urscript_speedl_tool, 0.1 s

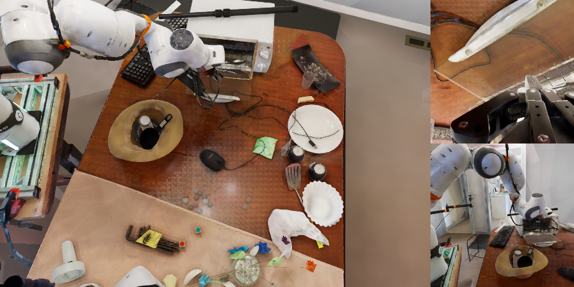R 6 963 760, 30 90 32, -71 -1 70, 0. Camera 1078, 0 90 43, 100 0 0

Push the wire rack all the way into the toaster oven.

speedl(in_tool([-0.001, 0.005, 0.004, 0.00, 0.00, 0.00]), a=5)
rq_move(255)
